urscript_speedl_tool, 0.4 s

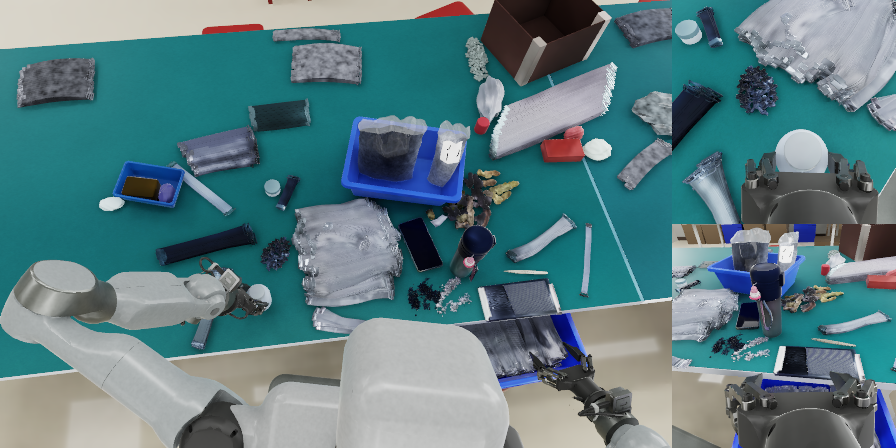R 533 1204 278, -22 59 78, 96 1 27, 89. L -187 1316 444, 31 89 34, 74 0 -68, 64. Camera 1384, 2 89 45, 100 -2 0

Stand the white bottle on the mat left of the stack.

speedl(in_tool([0.000, 0.000, 0.000, 0.00, 0.00, 0.00]), a=5) # right
rq_move(0) # right
speedl(in_tool([-0.029, 0.009, 0.030, -0.03, 0.01, 0.05]), a=5) # left
rq_move(106) # left
